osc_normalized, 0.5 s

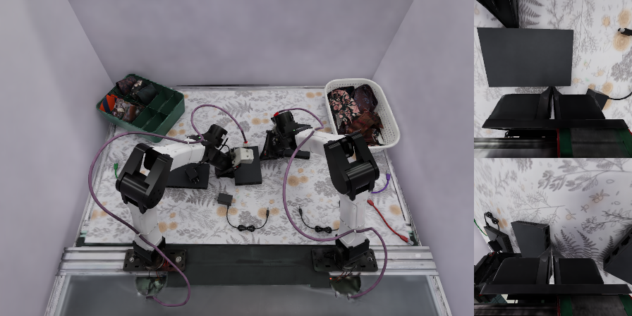R 387 -57 16, 34 49 -80, 3 -86 -51, 0. L 304 55 18, 1 -62 -78, -100 -8 5, 0. Camera -188 19 950, 52 2 -85, 0 -100 -2

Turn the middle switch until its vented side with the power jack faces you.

[0.024, -0.001, 0.044, 0.013, -0.032, -0.011, 1.00, 0.018, -0.008, 0.005, -0.023, 0.001, -0.005, 1.00]
